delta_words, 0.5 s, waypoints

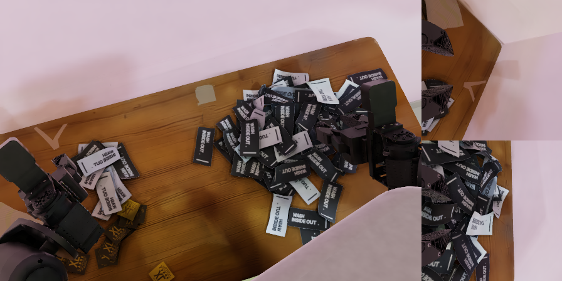R 259 838 346, -18 77 62, 96 0 28, 46. L -317 777 219, -48 72 51, 72 -1 69, 46. Camera 890, 0 94 34, 100 0 0

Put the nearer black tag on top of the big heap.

R right 4 up 76 near 12 tipaway 0 open 23 L right 0 close 1
